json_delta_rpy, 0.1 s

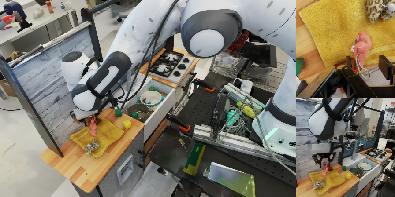R 645 310 206, 2 0 -100, 37 93 1, 49. Camera 103 625 926, 41 -57 -71, -81 -59 0

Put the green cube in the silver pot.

{"arm": {"position": {"x": 1.1, "y": -13.6, "z": -4.6}, "rotation": {"roll": -0.4, "pitch": -0.6, "yaw": -1.4}, "grip": 0.53}}
